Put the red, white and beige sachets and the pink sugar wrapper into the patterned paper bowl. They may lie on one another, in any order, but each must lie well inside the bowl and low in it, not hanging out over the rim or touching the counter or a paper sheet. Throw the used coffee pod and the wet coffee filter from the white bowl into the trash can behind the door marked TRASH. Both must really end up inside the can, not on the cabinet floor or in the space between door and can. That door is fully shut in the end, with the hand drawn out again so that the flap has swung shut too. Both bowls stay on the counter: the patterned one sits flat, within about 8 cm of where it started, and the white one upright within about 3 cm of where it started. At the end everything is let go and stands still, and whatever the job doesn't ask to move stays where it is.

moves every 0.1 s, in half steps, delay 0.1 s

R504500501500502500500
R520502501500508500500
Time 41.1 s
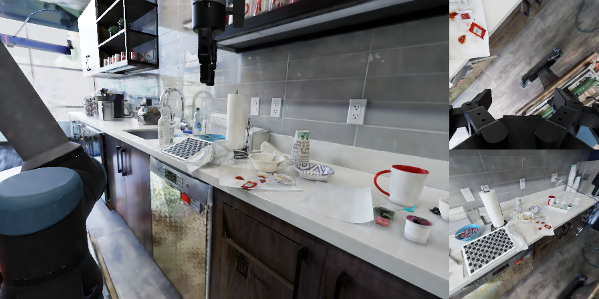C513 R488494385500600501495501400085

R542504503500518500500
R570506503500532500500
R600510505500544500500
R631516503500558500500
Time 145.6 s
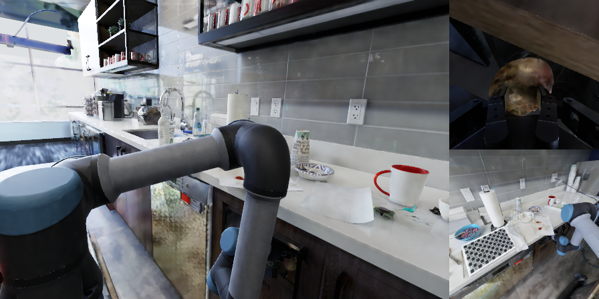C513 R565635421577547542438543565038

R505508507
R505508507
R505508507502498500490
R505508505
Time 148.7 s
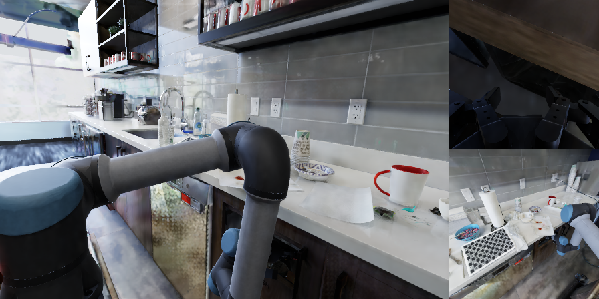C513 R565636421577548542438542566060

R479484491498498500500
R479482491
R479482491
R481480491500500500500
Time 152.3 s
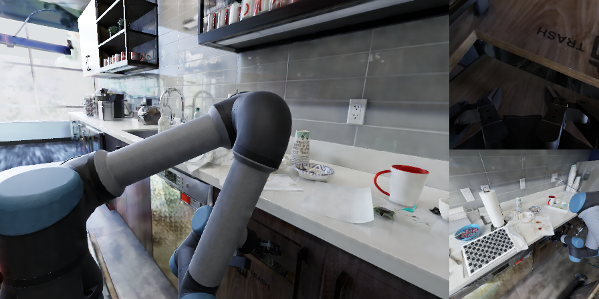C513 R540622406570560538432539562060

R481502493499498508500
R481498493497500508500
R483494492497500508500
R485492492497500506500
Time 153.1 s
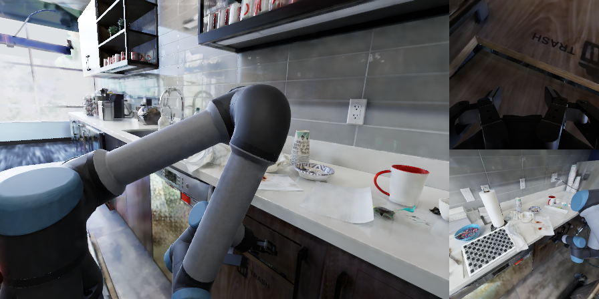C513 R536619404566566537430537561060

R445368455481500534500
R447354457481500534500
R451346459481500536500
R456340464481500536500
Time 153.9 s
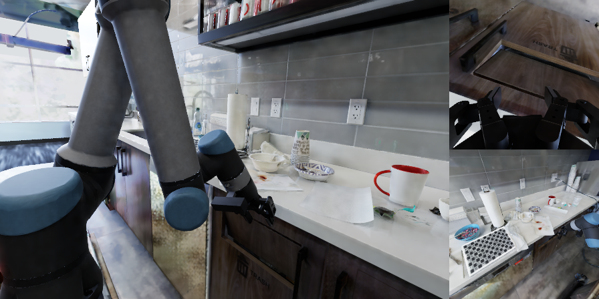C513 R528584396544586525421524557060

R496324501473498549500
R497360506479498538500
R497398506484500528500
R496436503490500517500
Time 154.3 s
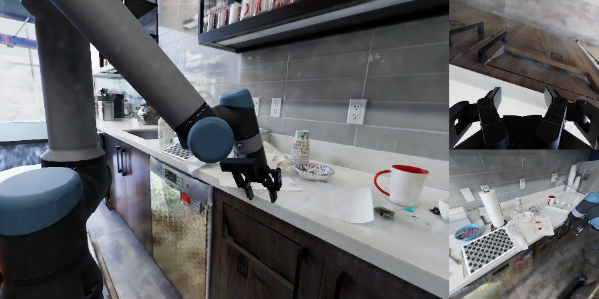C513 R528566396528595516417515554060

R496466501495500509500
R498484502
R498492502
R498496502
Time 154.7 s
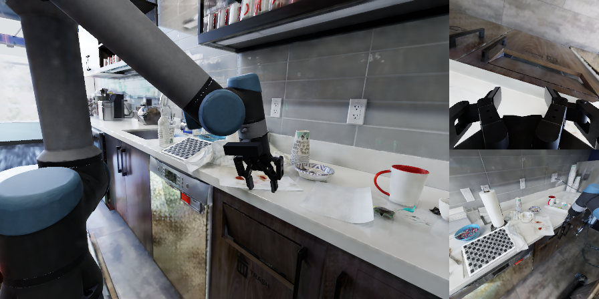C513 R527562396524596514417513554060

hold
hold
hold
hold
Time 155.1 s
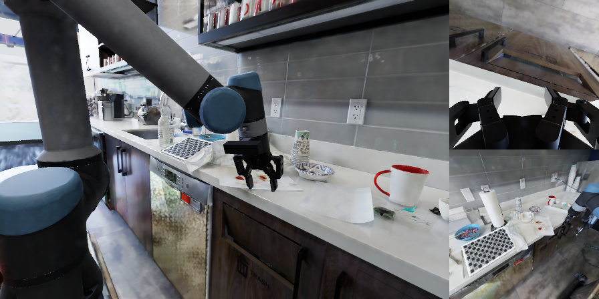C513 R527561396524596514417513554060

hold
R500512498502500496500
R499524496505500493500
R497536496506500489500
R495546495508500487500
R493550493508500487500
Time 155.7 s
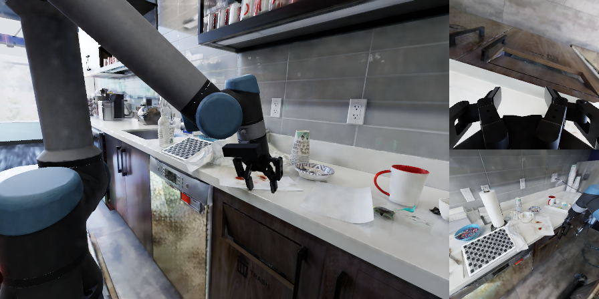C513 R527564396528595516417515554060

R491554493508500487500
R491554493508500487500
R493544495505500491500
R495544495505500491500
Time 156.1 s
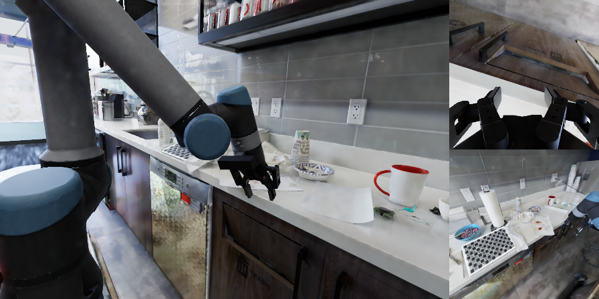C513 R527569395533592519418518555060

R496544498505500491500
R496548498505500491500
R496552499507500489500
R496554499507500489500
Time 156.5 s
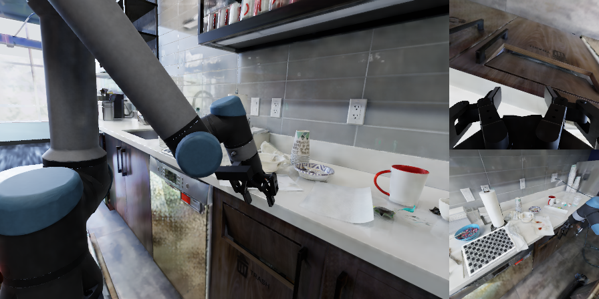C513 R526575395538590521419521555060

R498554500507500489500
R498554500507500489500
R498544500505500491500
R498544500505500493500
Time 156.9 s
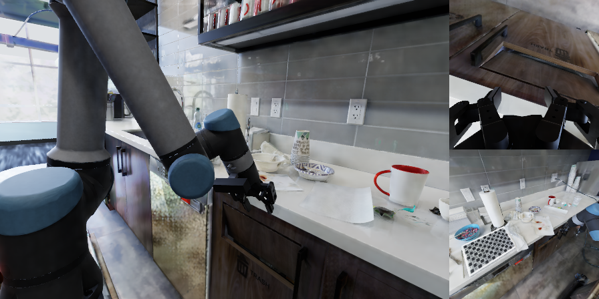C513 R527580395542587524420523556060

R498544502505500493500
R500548502505500493500
R499550504505500491500
R501552504505500491500
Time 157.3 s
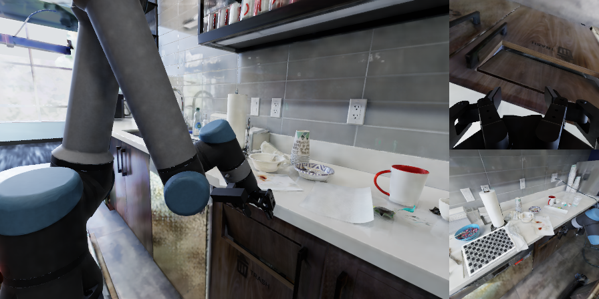C513 R527585396546585526421525556060

R501552504505500491500
R501554504505500491500
R500542502505500493500
R500542502505500493500
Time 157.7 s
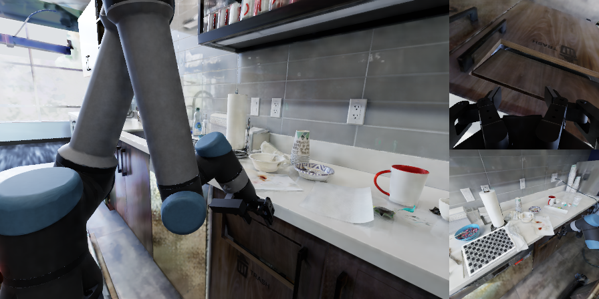C513 R528590397549582528422527557060

R501542504505500493500
R503546504505500493500
R503550506505500493500
R505552507505500493500
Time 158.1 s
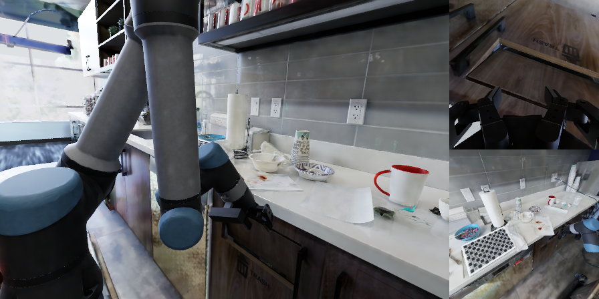C513 R528595397552580529423529557060

R505552507505500493500
R507552509505500491500
R505542507505500493500
R507540507505500493500
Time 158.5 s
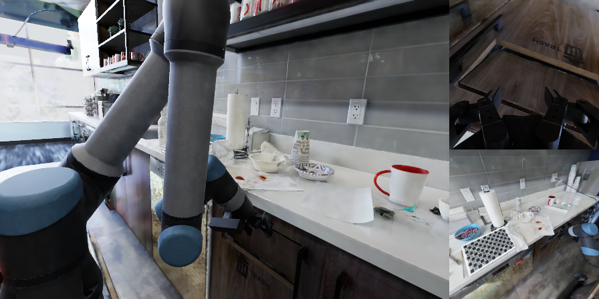C513 R529601398555577531425531558060

R507540509505500493500
R509544509505500493500
R511546511505500493500
R511548511505500491500
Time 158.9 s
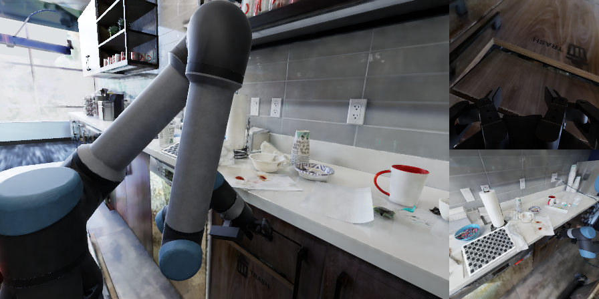C513 R531606399558575533426532559060

R511548511505500491500
R511550511505500491500
R509538509505500493500
R511538511505500493500
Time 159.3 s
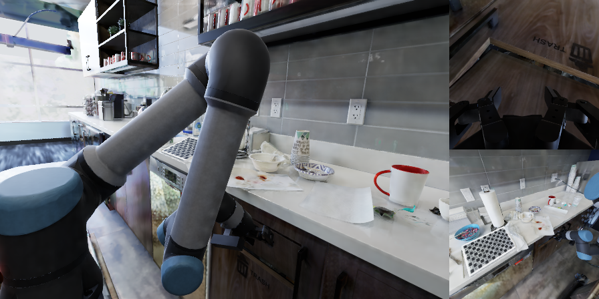C513 R532610401561572534427534559060

R513538512505500493500
R514540514505500493500
R516542516505500491500
R518544516505500491500
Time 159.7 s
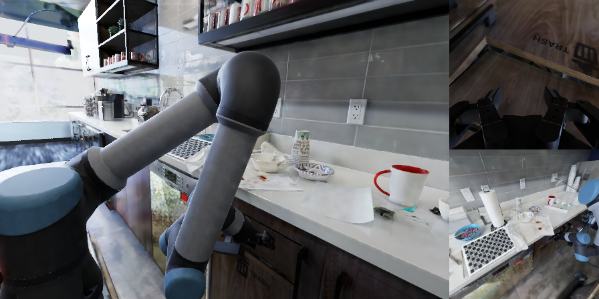C513 R534614402563569535428535560060

R518544518505500491500
R518544518505500491500
R514536514505500493500
R516532514505500491500
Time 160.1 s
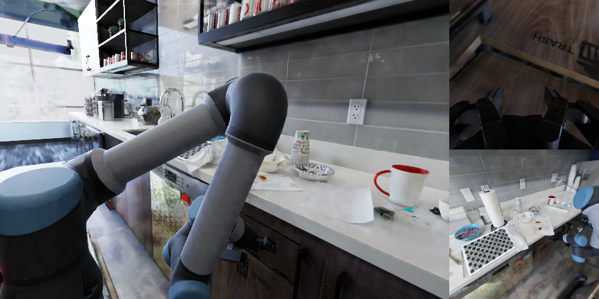C513 R536619404566565537430537561060

R520530517505500491500
R526528519507500489500
R529530522508500487500
R531530524508500487500
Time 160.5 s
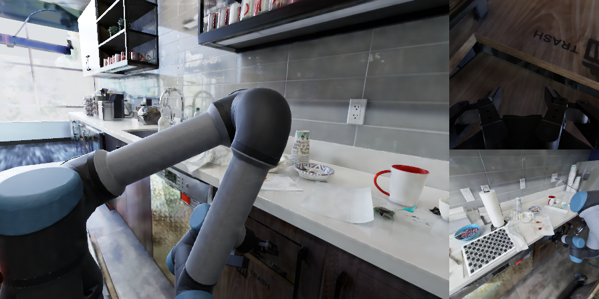C513 R540622407570560539432539562060

R531530524508500487500
R531530524508500487500
R524524519506500489500
R514518514505500493500
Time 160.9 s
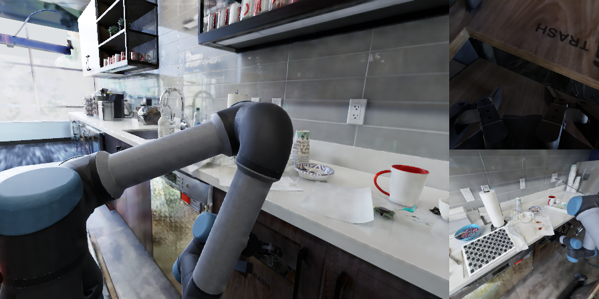C513 R543625409573556540434540563060

R507512507
R472486482494500511500
R441462460487500524500
R422428446481500534500
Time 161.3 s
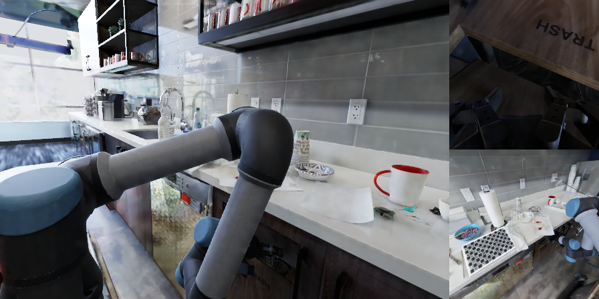C513 R542624408571558540433539563060

R415398437479500538500
R421374439479498538500
R429358444479498538500
R438348450479500538500
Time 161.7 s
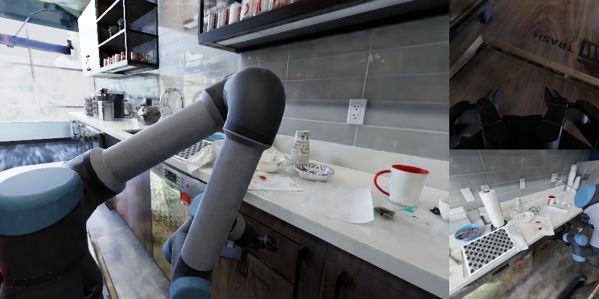C513 R534612402562570535428534560060

R445342455479500538500
R455338462479500538500
R460336467479500538500
R469332474479500540500
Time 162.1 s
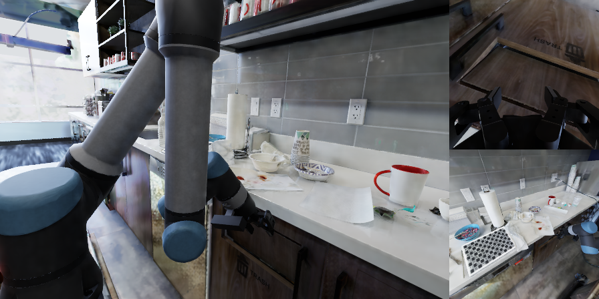C513 R529591397549583527422527557060

R474330481476500541500
R487328490476500545500
R496322499473500549500
R498360502479500538500
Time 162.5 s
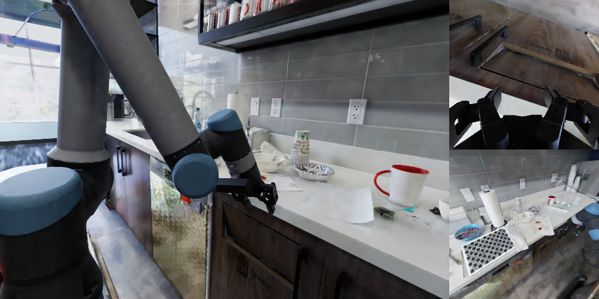C513 R528574396536591520419519555060

R498398504484500528500
R496436501490500517500
R496466501495500509500
R498484500
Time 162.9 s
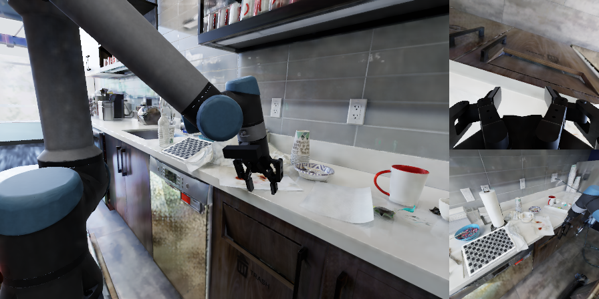C513 R527562396525596514417514554060

R498494500
hold
hold
hold
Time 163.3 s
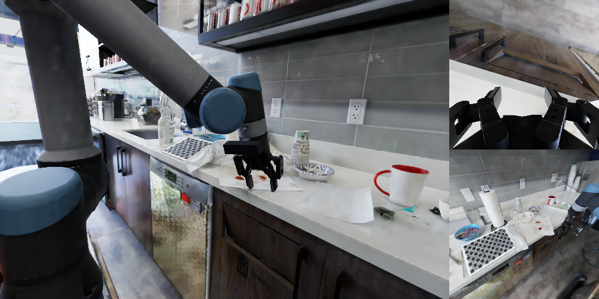C513 R527562396524596514417513554060

hold
hold
hold
hold
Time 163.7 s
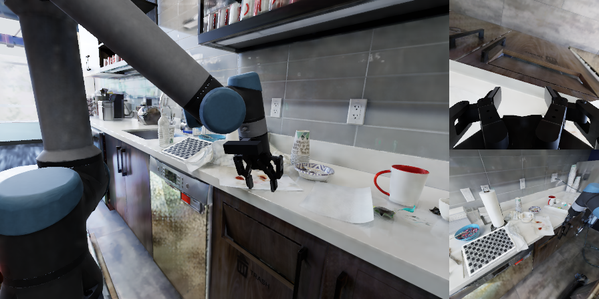C513 R527561396524596514417513554060

hold
hold
hold
hold
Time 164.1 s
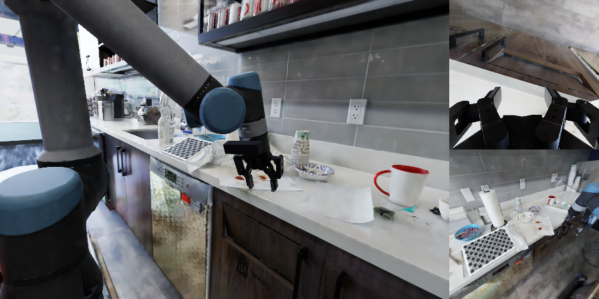C513 R527561396524596514417513554060

hold
hold
hold
hold
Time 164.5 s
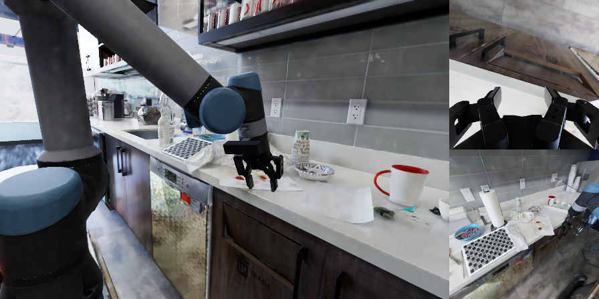C513 R527562396524596514417513554060

done
